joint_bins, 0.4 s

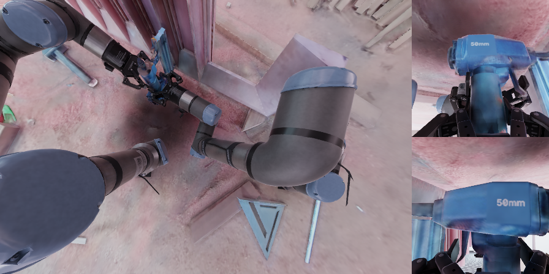R joints -13 -134 -104 48 75 182, 375 297 195, 47 86 -17, -88 48 0, 87. L joints -65 -82 -114 -110 61 -34, 350 281 231, -26 -66 -70, 93 -37 1, 50. Camera 94 40 740, 11 3 -99, 9 -100 -2

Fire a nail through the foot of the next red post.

128 128 128 128 128 128 255 127 127 129 129 128 127 31
